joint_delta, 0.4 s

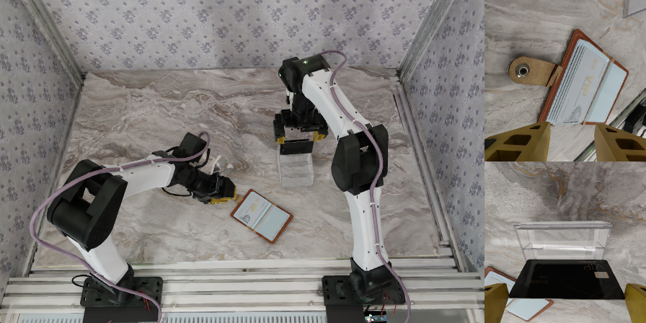R joints 20 129 125 -92 -1 17, 385 -161 131, -10 -3 -99, 6 -100 2, 84. L joints -32 99 51 -21 41 -33, 240 36 59, -9 -69 -71, -7 -71 70, 29. Camera -166 -7 970, 50 0 -87, 0 -100 -1

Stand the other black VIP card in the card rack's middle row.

R501502480513495500497 L500500500500500500499
